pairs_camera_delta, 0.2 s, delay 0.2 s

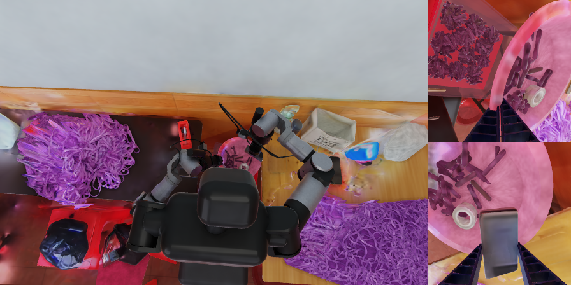R 208 50 1258, -11 45 89, 50 -74 44, 46. L 39 117 1295, 54 6 84, 76 -46 -45, 4. Camera 1333, 1 -32 -95

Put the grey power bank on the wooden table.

R: position x=+99 y=+64 z=-21 rotation rx=+4.0 ry=+3.1 rz=-1.2 grip=-45 | L: position x=+0 y=+0 z=+0 grip=-4
